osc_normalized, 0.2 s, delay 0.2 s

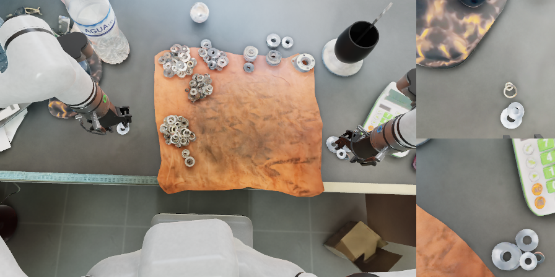R 258 -342 61, 0 0 -100, -69 -73 -1, 39. L 322 185 69, 0 0 -100, 34 -94 0, 29. Camera 145 -6 716, 22 -2 -98, -1 -100 2

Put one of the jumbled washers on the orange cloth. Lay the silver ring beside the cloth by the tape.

[-0.002, 0.010, -0.024, -0.001, 0.003, -0.138, -0.26, 0.004, -0.009, -0.024, 0.000, 0.001, 0.070, 0.09]
